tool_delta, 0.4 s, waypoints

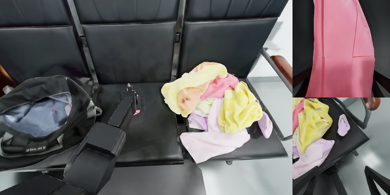R 527 461 2, 19 73 65, 85 20 -48, 82. L -83 672 334, -1 98 19, 100 0 9, 98. Base. Camera 695, 0 86 51, 100 0 0

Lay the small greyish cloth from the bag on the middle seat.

R500499500501500500501 L511500479503507500502 B499500500
